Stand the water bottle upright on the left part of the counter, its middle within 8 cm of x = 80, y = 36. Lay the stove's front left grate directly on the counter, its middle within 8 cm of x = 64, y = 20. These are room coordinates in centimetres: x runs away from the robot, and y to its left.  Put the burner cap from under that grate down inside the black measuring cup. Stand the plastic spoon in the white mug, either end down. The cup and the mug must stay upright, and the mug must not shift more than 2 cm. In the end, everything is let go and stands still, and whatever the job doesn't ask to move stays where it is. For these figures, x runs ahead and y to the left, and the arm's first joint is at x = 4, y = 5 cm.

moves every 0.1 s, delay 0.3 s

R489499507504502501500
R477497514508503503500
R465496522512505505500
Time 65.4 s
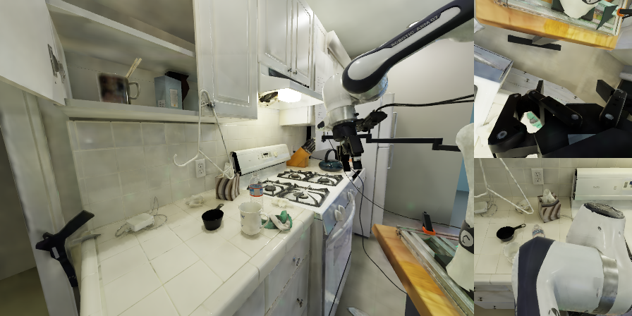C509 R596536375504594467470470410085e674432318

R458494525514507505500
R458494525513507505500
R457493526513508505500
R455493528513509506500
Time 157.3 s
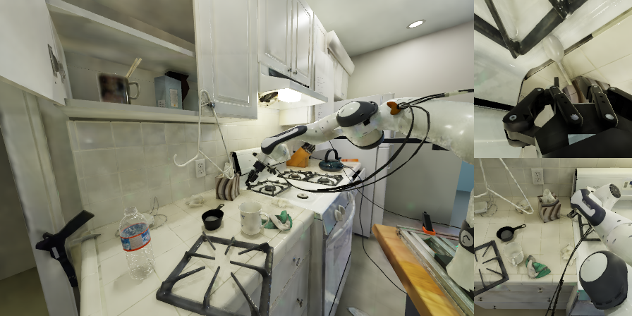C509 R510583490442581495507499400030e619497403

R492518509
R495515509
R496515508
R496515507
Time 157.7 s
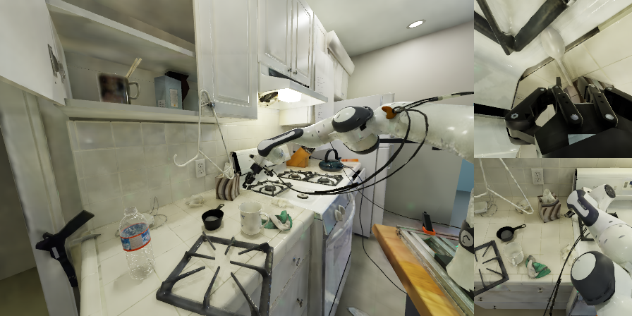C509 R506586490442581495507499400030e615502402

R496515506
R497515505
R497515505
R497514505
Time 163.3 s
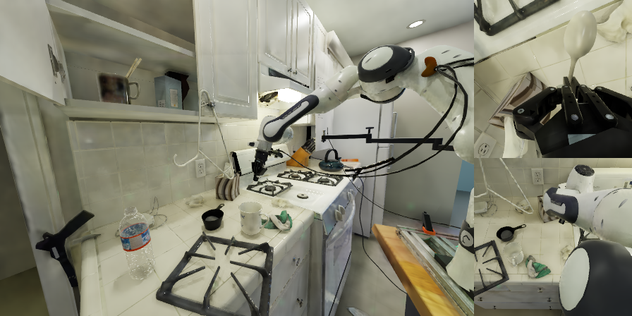C509 R523565456479598502543511410006e621455384

R506474455512489488495
R506474454511488487495
R505474454511488487495
R504475457511489488495
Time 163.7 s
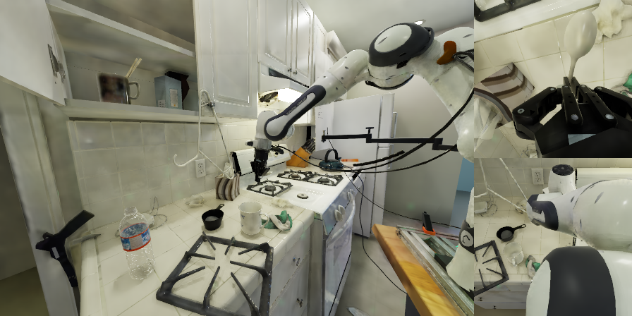C509 R524561442488599507555512417006e620447375

R501476456511488489495
R498477455511487489495
R497479460510488491495
R492481458510488491495
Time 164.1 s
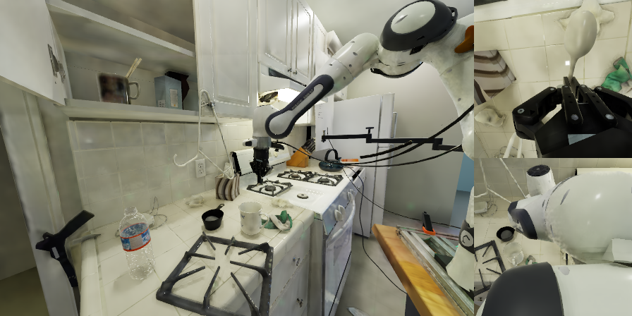C509 R526559429499599512567510426006e618441366

R489482457510487491495
R487484461510488493495
R483485460510487493495
R480486460510487494495
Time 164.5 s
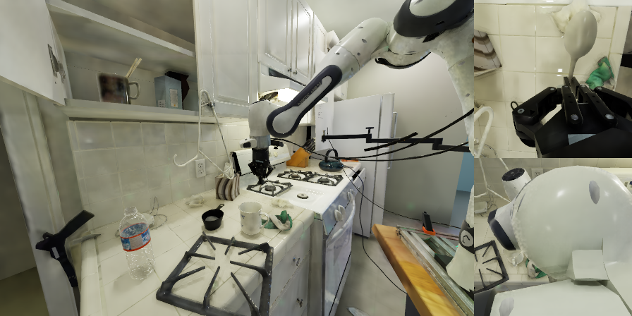C509 R526557416507598517577506436006e617438359

R480487465509488495495
R477488465508489496495
R477489469508490496495
R477490473507491497495
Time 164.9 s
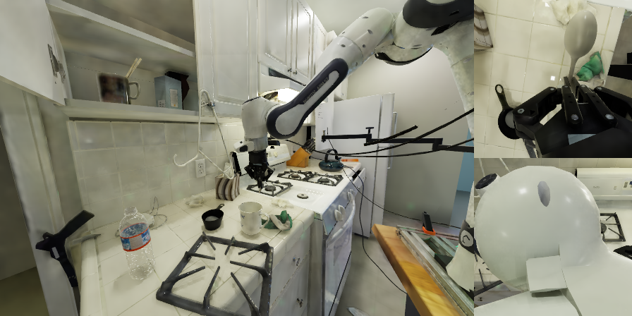C509 R522557404512596523585502448006e615437355

R477491477507492498495
R476492481506494500495
R477493485505495500495
R477494487505496501495
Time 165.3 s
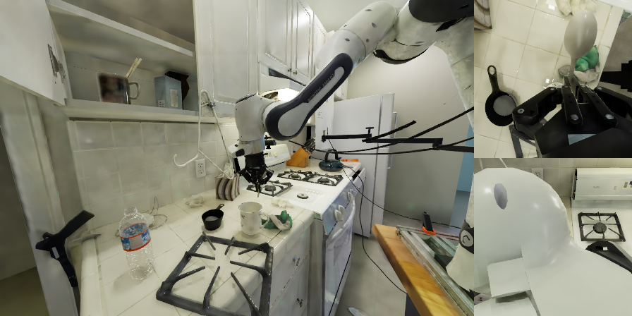C509 R519557396515595528590499456006e612437353

R477493489504496501495
R477493490504497501495
R477492490504497501495
R476492490504497501495
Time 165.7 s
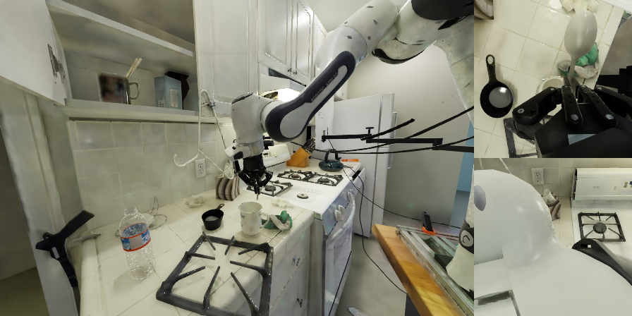C509 R518557392515594531592498461006e611438352

R477492491504498502495
R478492493504498502495
R480491495504499503495
R481491497503500503495
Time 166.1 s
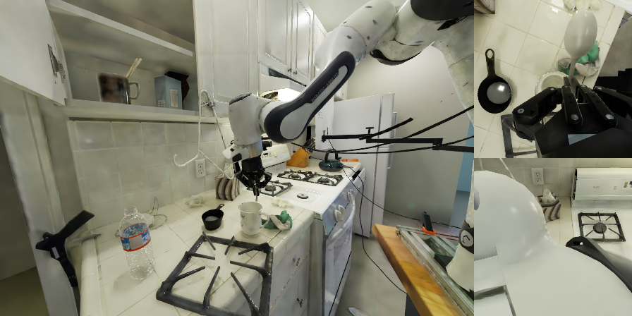C509 R517558389516593532593496463006e610438352

R481490497503500503495
R481490497503500503495
R482491497503500503495
R484492497503500502495
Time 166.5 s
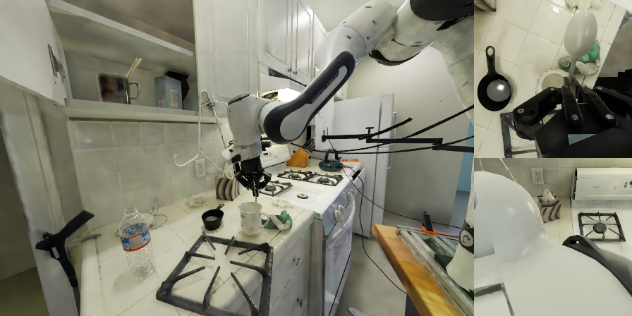C509 R516558389516593532593496464006e609438352

R489495498
R494498499
hold
hold
